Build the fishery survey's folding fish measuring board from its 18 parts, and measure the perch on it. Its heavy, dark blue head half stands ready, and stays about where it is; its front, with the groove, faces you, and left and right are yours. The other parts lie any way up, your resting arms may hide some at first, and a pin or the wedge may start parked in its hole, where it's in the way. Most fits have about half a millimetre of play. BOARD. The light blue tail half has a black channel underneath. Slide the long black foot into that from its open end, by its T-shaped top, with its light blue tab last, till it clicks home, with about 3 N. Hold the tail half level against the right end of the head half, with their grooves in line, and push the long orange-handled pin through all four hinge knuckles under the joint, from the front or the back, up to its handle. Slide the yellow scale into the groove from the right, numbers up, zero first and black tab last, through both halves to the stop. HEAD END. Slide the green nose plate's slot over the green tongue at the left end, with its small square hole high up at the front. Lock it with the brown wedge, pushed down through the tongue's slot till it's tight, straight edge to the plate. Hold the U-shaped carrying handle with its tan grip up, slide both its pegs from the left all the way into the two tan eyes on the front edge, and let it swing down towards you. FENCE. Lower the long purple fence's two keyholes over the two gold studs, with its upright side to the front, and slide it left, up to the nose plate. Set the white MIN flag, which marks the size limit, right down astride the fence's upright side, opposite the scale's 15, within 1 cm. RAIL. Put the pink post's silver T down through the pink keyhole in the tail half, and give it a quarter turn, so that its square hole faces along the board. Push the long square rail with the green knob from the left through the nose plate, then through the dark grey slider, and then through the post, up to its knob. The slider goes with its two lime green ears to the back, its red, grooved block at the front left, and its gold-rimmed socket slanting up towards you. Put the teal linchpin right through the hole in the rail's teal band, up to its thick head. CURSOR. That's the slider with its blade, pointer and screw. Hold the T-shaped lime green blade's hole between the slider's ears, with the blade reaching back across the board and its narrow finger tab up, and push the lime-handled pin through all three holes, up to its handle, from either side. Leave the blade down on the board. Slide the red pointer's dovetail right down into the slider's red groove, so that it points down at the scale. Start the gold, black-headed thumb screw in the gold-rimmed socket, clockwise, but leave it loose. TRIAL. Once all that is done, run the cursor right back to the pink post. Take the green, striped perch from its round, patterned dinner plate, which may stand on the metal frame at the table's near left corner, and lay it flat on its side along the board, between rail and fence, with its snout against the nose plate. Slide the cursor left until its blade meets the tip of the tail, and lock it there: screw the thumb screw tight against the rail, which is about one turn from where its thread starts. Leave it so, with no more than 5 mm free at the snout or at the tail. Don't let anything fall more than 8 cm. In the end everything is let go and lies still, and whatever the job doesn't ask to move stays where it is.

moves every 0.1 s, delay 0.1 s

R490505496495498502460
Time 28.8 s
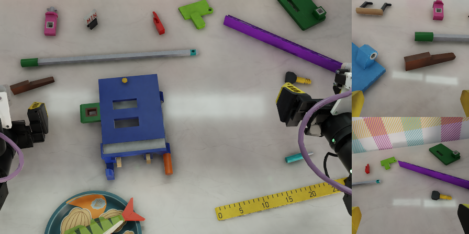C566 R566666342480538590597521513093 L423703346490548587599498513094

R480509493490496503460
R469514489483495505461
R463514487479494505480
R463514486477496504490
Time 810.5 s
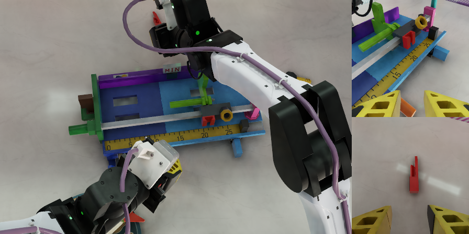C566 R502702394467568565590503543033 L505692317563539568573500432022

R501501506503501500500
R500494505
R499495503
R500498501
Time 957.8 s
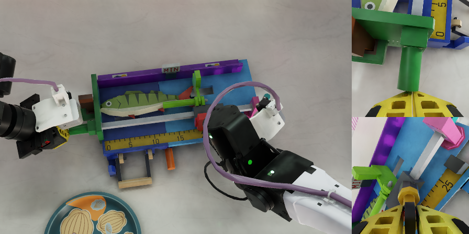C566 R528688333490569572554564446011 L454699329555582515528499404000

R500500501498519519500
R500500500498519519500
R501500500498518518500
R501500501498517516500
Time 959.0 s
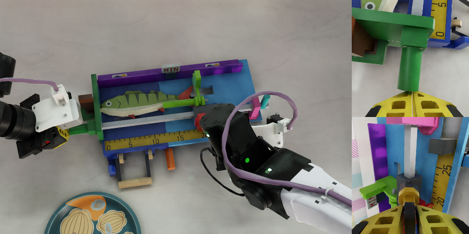C566 R528688333492569572514572432011 L454699329555582515528499404000

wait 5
R501501500500500500514
R501501500500500500514
R502501500500500500508
R503502499
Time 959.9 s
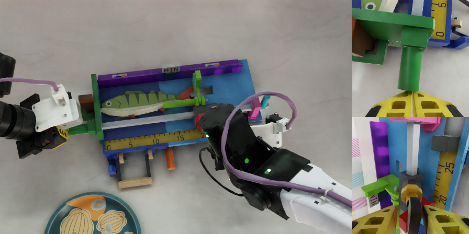C566 R527688333491568572514573433024 L454698329555582515528499404000

R504503499
R504503499
R504499494
R504495490
R505490485
R506486480
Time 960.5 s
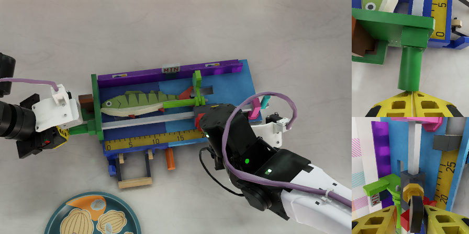C566 R527687333490568573513573433024 L454698329555582515528499404000

R506491483500485481500
R507497488501471464500
R507502492503459450500
R505501494504451443500
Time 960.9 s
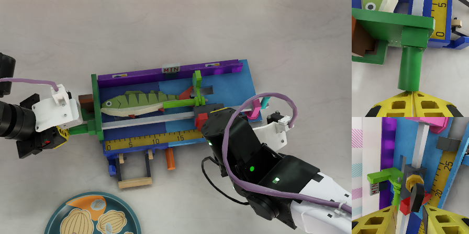C566 R527684330490567573534571439024 L454698329555582515528499404000

R504500495505447440500
R503499496505445439500
R502499496505444438500
R502498496506444438500
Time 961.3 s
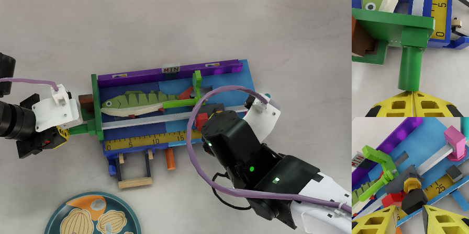C566 R528684329491568573587540473024 L454698329555582515528499404000

R502498497506444438500
R502498497506443438500
R502498497506443438500
R501498497506443438500
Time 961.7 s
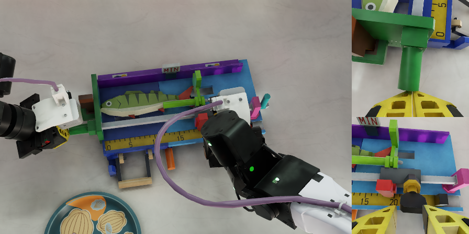C566 R529683330491568573596486525024 L454698329555582515528499404000

R501499497506443438500
R501498497506444438500
R501498497506444438500
R501499497505444438500
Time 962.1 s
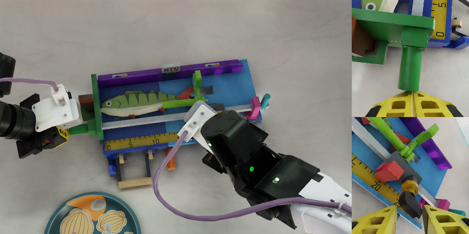C566 R528683330491568573548439562024 L454698329555582515528499404000

R500499497503459455500
R500499497502473471500
R500499497500485485500
R499499497500492492500
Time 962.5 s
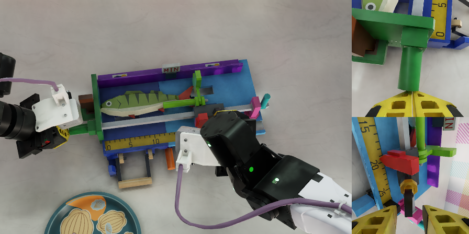C566 R528683330492568573495427568024 L454698329555582515528499404000

R499499497499495495500
R499499497499497497500
R500499497
R499498498
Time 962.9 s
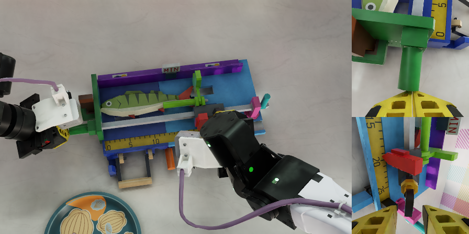C566 R528683330492568573488427567024 L454698329555582515528499404000

R500499498
R499498499
hold
hold
